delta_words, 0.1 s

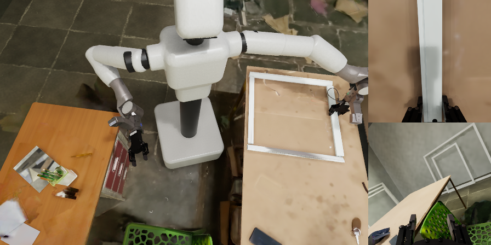R -180 897 225, 24 -18 -95, -81 50 -30, 53. L 850 1135 552, 1 99 -11, -99 2 14, 32. Camera 1151, 0 92 40, 100 0 0

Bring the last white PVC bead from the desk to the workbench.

R right 0 tipaway 0 open 1 L up 3 near 2 tipnear 1 open 22
